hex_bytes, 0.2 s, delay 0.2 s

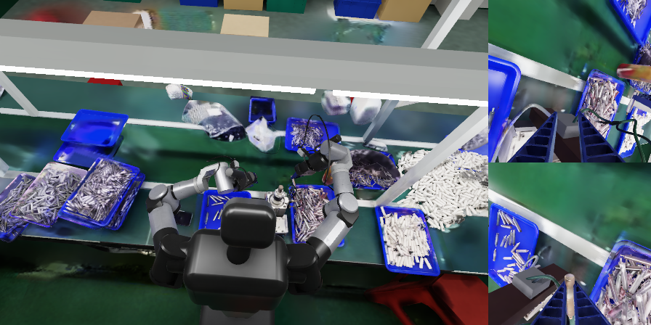R 281 1172 647, -52 85 7, 82 47 32, 10. L 82 1160 604, 49 79 37, 75 -60 28, 26. Camera 1378, 2 85 53, 100 -3 0

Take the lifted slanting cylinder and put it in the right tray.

6C1A117F16DF801880FFF89767D8509B180C6ADCB2
